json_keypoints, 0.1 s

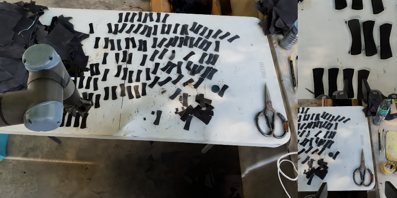R 380 -358 413, 49 0 -87, 0 -100 0, 88. L 423 269 35, -4 0 -100, 4 -100 0, 25. Camera 147 1 753, 43 3 -90, 6 -100 0
{"right": {"points": [321.2, -358.0, 518.1, 379.8, -304.0, 413.5, 379.6, -411.6, 413.2]}, "left": {"points": [427.9, 268.8, 154.6, 423.7, 246.6, 34.6, 422.0, 291.2, 34.7]}}

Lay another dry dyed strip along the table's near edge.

{"left": {"points": [502.0, 169.3, 157.1, 497.6, 147.1, 37.2, 495.9, 191.3, 37.2]}}
